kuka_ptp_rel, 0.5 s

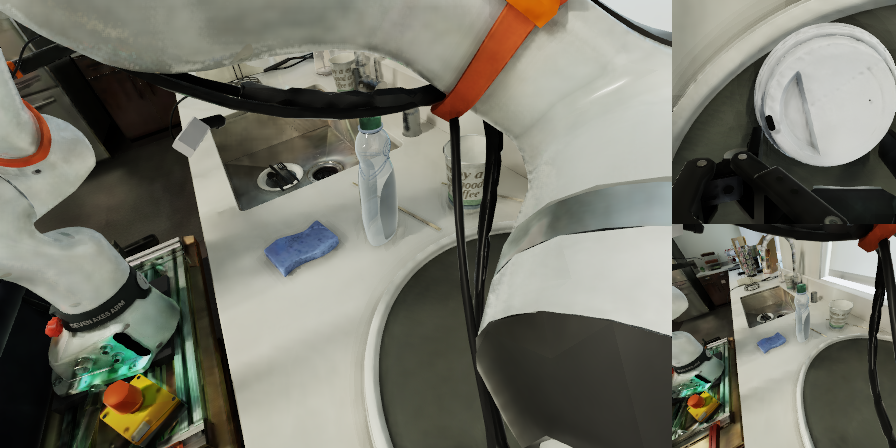R joints -41 34 -13 -92 11 127 -78, 431 -544 35, 1 -1 -100, -33 94 -1, 84. Camera 283 -482 415, 20 71 -67, 89 -41 -18

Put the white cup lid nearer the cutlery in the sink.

PTP_REL {A1 0.02, A2 -0.25, A3 0.10, A4 0.05, A5 -0.45, A6 -0.20, A7 0.01}
GRIP(60.5)
